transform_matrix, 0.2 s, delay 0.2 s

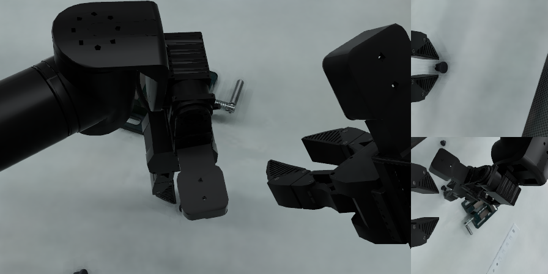R 426 -100 252, 46 41 -78, 67 -74 0, 38. L 482 26 23, 0 0 -100, -26 97 0, 24. Camera 165 -36 772, 47 5 -88, 10 -99 0
right matrix: 0.583 0.668 0.463 0.426 0.525 -0.744 0.413 -0.100 0.620 0.002 -0.785 0.252; gripper: 0.038
left matrix: -0.965 -0.262 0.004 0.482 -0.262 0.965 0.001 0.026 -0.004 0.000 -1.000 0.023; gripper: 0.024

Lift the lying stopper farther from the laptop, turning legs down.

right matrix: 0.581 0.669 0.464 0.426 0.526 -0.743 0.413 -0.100 0.621 0.004 -0.784 0.251; gripper: 0.039
left matrix: -0.965 -0.261 0.003 0.480 -0.261 0.965 0.002 0.026 -0.003 0.001 -1.000 0.014; gripper: 0.000
